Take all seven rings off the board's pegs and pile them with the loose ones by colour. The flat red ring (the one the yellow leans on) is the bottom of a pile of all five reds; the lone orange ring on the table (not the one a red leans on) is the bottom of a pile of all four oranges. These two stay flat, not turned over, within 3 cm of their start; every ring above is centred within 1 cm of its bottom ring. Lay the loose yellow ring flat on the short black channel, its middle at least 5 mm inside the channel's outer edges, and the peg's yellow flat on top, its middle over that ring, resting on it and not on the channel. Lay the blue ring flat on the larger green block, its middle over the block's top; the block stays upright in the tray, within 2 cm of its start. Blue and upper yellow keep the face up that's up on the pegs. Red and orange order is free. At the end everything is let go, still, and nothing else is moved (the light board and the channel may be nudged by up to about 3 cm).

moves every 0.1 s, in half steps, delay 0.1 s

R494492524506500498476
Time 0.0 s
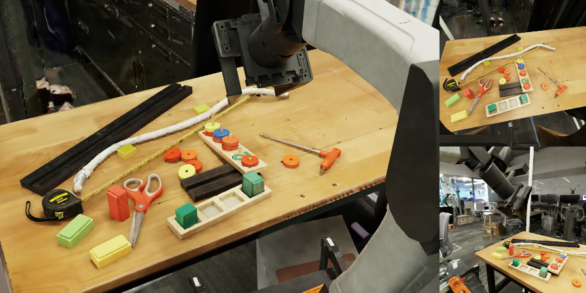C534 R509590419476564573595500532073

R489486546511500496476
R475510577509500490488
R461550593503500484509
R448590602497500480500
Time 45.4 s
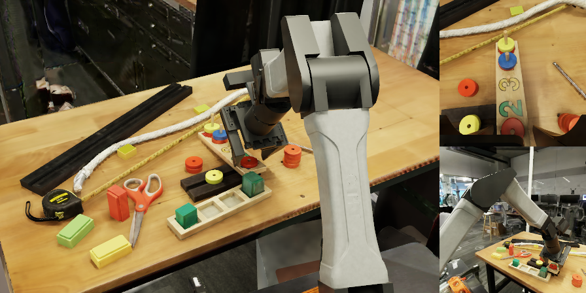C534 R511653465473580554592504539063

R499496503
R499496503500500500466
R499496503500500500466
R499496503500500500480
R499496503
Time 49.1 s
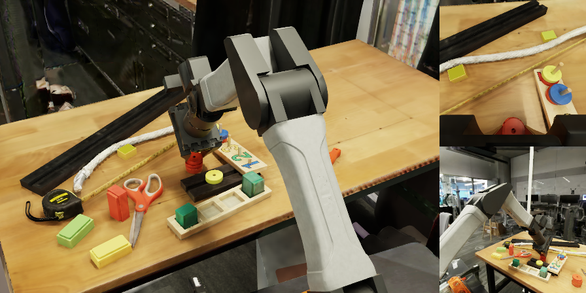C534 R482655472476573564593499536033

R496496501
R494496500
R496496501
R496496501
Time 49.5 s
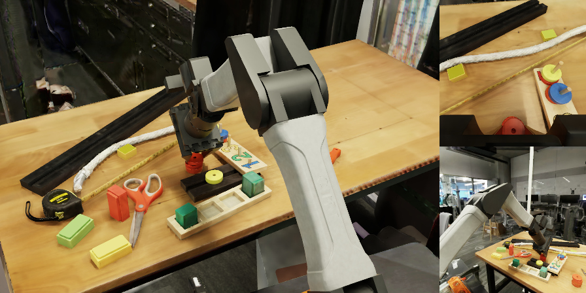C534 R482655472475573564593499537033

R498496501
R498496501
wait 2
R493456511508500504517
R489416523517500506517
R485392524521500510510
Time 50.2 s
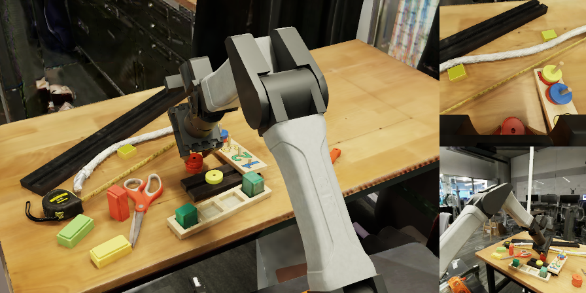C534 R482655472475573564593499537052

R482368528524498513500
R486386550524492513514
R494420570521488511514
R513422610526482514506
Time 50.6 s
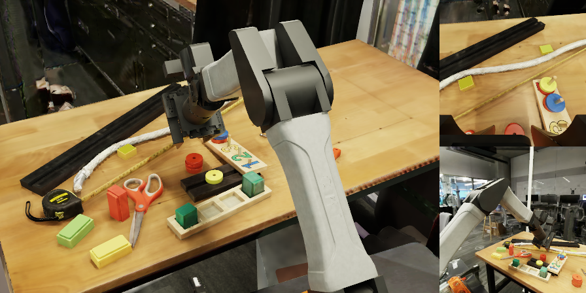C534 R480644477470566569592502539065

R529426638531480514500
R545462628525478510500
R546492609519476506500
R530534564507478502500
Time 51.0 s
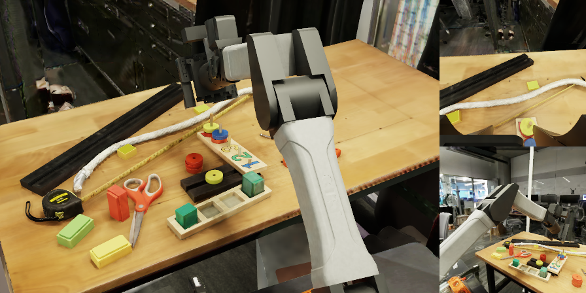C534 R488636499460552575589503545063

R512560534500482500500
R498560511497488499500
R489546506498492501500
R488524507500494500500
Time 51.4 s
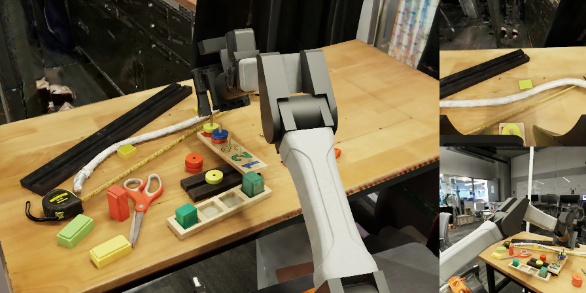C534 R491648502456555571587505549063

R488510509
R495514504501498497500
R501526497497500497500
R501524496
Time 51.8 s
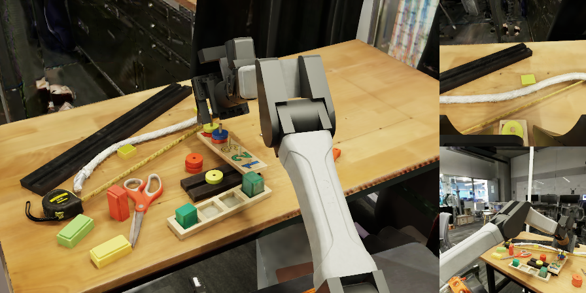C534 R491650502456556570587506550063

R499522496
R497518497
R499518496
R499518498
R499518496
R499514498
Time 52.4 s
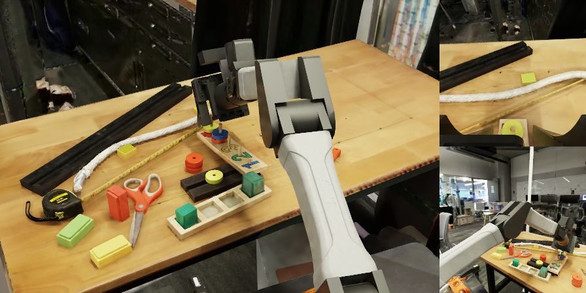C534 R491652501456556570587506549063

R500508500
hold
hold
R499496503
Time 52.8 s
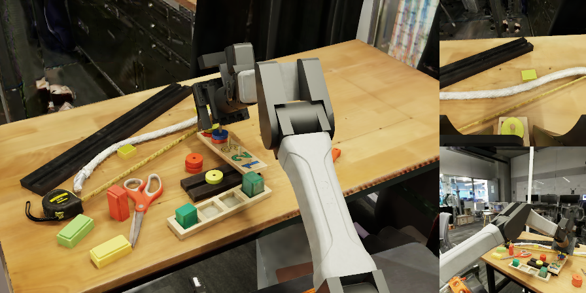C534 R491654501456557569587506550063

R499494503
R499494503
R499494503
R499494503
R497494503
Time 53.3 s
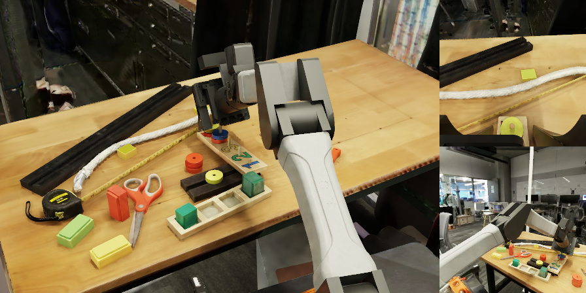C534 R491654501457558569587506549063

R497494503
R497494503502500499465
R496496501502500499465
R498498501502498499480
hold
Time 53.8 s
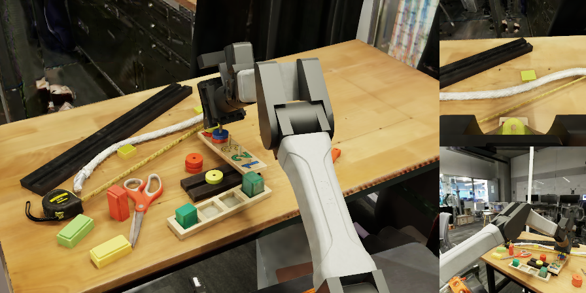C534 R491654501457557570587505549032

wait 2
R497452510508500504506
R496404518517500505500
R500388517517502505500
R503372514516502503500
R503358514518502502500
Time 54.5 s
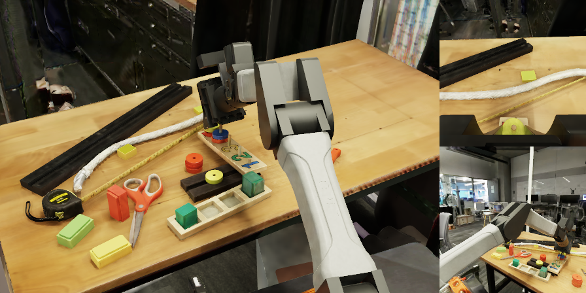C534 R491652501457558569587505550033

R502350518522504503500
R502350518523504504500
R503360514521502505500
R503372508518502504500
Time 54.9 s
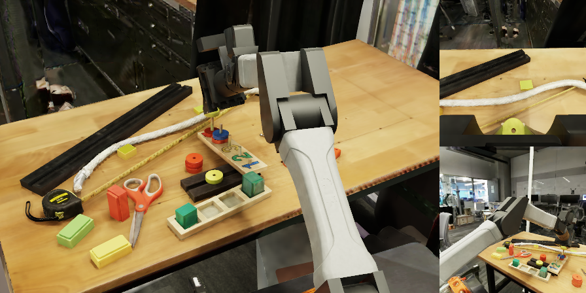C534 R491641502457554572587503549033

R503376503518502504500
R500372487525502504500
R492370473530502506500
R492404443525502506500
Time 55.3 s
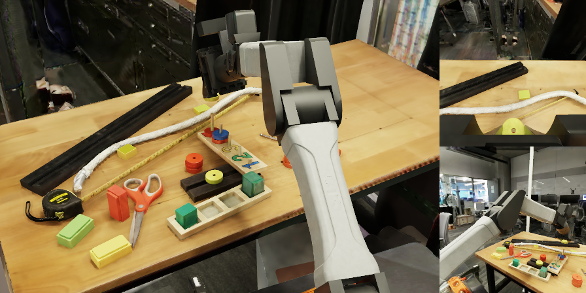C534 R491630502456546577587500549033

R491444422517500505500
R495488400507500502500
R501512391505500502500
R507522380
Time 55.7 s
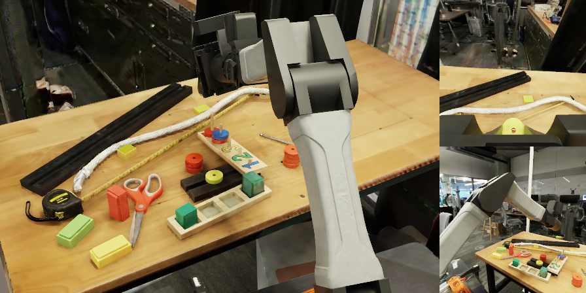C534 R489628489454538580586496551033

R511522373
R516524373501502502500
R517530377498502501500
R518570398489502498500
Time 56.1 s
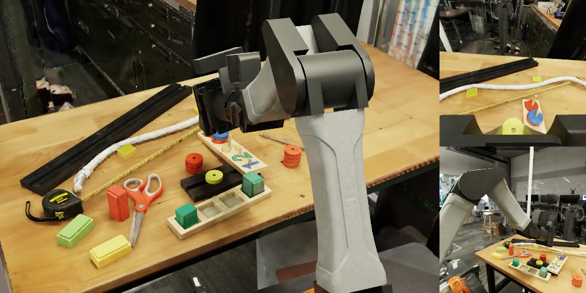C534 R490637469454538580585496552033

R519608412476502494500
R516588443479502495500
R512566462484502497500
R506540475489502500500
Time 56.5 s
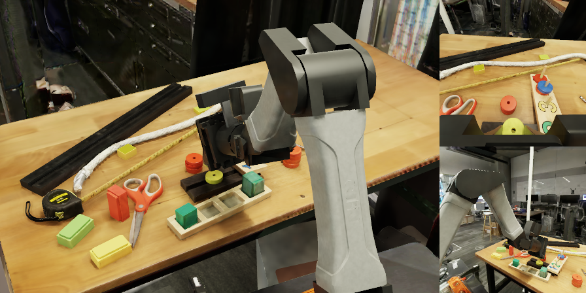C534 R492650459455547576585498552033

R503526478492500501500
R503520480494500500500
R504518482494500500500
R504514482494502500500
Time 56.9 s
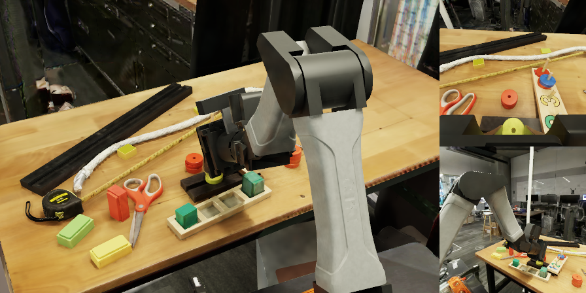C534 R492651459455548575585498552033

R504514482
R505514483
R505514483
R503512484
R502506489
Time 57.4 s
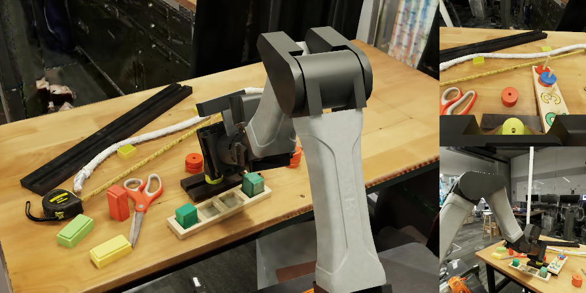C534 R493653457455549574585499552033

R501502496
hold
hold
R495462510510500503517
